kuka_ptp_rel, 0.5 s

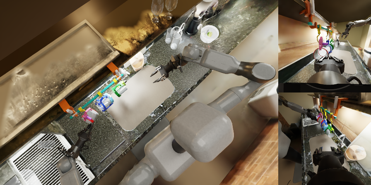R joints 123 19 -154 117 72 -22 -53, 389 -187 267, 20 67 -71, 96 -28 1, 49. L joints -35 5 92 -94 -75 -23 57, 413 310 194, 45 -88 -17, -89 -46 0, 8. Camera 132 133 1272, 23 -18 -96, -62 -79 0

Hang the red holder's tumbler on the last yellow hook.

R: GRIP(49.1)
L: PTP_REL {A1 0.91, A2 -2.73, A3 1.47, A4 2.49, A5 -1.27, A6 -2.36, A7 -0.38}
L: GRIP(0.0)
